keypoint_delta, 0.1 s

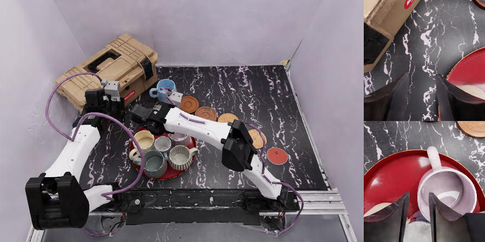R -69 722 421, 20 70 68, 93 8 -35, 28. L -284 703 461, 5 65 76, 100 0 -7, 35. Camera 852, -2 86 51, 100 3 0

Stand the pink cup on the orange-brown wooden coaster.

R496527504508500498499500499 L499499500503499502494499502
